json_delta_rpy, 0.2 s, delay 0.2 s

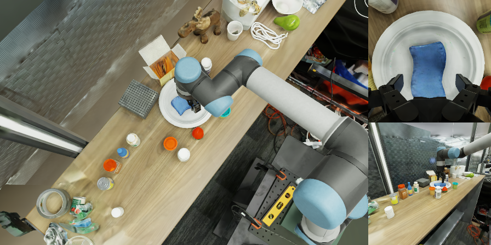R 665 51 56, -1 0 -100, -94 34 1, 85. Camera 474 315 1146, 13 -17 -98, -79 -62 0

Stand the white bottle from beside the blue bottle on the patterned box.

{"arm": {"position": {"x": 0.1, "y": 0.0, "z": 0.4}}}
